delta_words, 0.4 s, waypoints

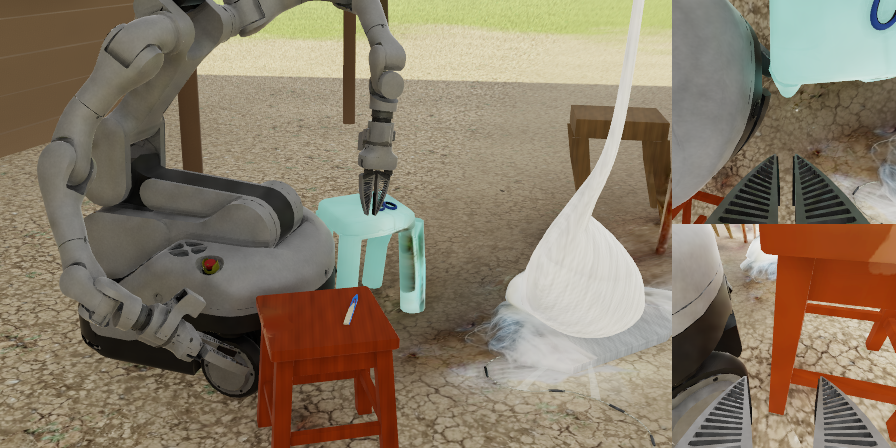R -223 869 1492, 73 60 33, 42 -1 -91, 75. L 94 666 1936, -11 99 -14, 92 15 37, 15. Camera 1060, 0 34 94, 100 0 0

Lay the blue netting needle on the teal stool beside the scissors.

R right 0 open 1 L left 1 up 15 near 157 tipnear 12 ccw 17 tipleft 1 open 1
